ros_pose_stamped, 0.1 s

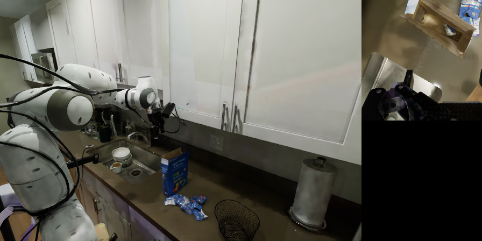R 484 321 357, 24 4 -97, -71 -67 -20, 89. Camera 43 -509 759, 54 78 -31, 82 -57 0
pose: {position: {x: 0.4843, y: 0.3211, z: 0.3575}, orientation: {x: -0.908, y: 0.401, z: -0.104, w: 0.066}}
gripper: {position: 0.0885}

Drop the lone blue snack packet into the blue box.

pose: {position: {x: 0.4835, y: 0.3192, z: 0.3577}, orientation: {x: -0.908, y: 0.400, z: -0.106, w: 0.067}}
gripper: {position: 0.0888}
